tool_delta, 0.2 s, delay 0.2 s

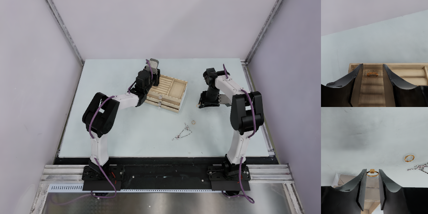R 221 887 538, 2 100 0, -14 0 -99, 20. L -33 797 695, 35 17 92, 94 0 -35, 32. Camera 952, -1 86 51, 100 1 0

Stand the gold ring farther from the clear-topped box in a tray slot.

R500500500500500500490 L513500499500503499500
